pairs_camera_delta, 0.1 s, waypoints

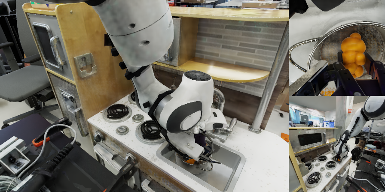R 176 222 663, 11 81 58, -69 -36 63, 40. Camera 572, -5 -85 -53

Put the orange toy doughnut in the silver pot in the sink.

position x=-3 y=-2 z=-2 rotation rx=+0.1 ry=+0.0 rz=+0.2 grip=-40
